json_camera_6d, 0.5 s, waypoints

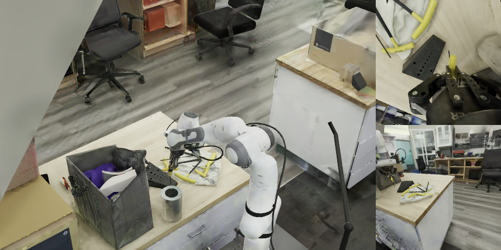R -87 220 2535, -29 78 55, 9 59 -80, 13. Camera 1827, 1 -81 -59
{"arm": {"position": [-0.087, 0.220, 2.535], "rotation": [0.953, 0.178, 0.244, 0.093, 0.595, -0.799], "gripper": 0.013}}

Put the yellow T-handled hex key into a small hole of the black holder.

{"arm": {"position": [-0.091, 0.211, 2.547], "rotation": [0.950, 0.181, 0.253, 0.096, 0.604, -0.791], "gripper": 0.000}}
